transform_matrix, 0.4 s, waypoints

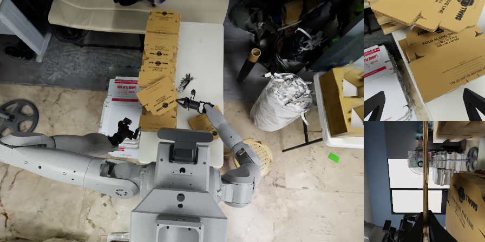R 540 62 180, 20 98 0, 1 0 -100, 6. L 337 323 212, 72 -33 -60, -41 -91 1, 90. Camera -5 6 1470, 30 1 -95, 8 -100 1
right matrix: 0.981 0.008 0.195 0.540 -0.195 -0.002 0.981 0.062 0.008 -1.000 -0.001 0.180; gripper: 0.006
left matrix: 0.552 -0.415 0.723 0.337 -0.247 -0.910 -0.334 0.323 0.797 0.006 -0.605 0.212; gripper: 0.090

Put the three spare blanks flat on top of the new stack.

right matrix: 0.992 0.000 0.124 0.476 -0.124 -0.048 0.991 0.057 0.006 -0.999 -0.048 0.154; gripper: 0.000
left matrix: 0.552 -0.415 0.723 0.337 -0.247 -0.910 -0.333 0.323 0.796 0.006 -0.605 0.212
